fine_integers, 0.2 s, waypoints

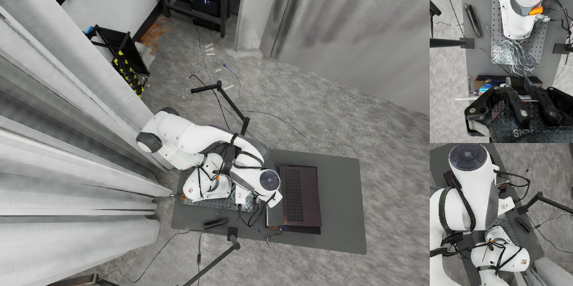R -42 -253 1174, 0 -3 -100, 100 4 0, 34. Camera -161 -72 2228, 30 4 -95, 12 -99 0
-4219,-25288,117405,21610,22554,-322,3356

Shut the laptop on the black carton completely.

-3580,-25979,114640,21560,22607,-285,0
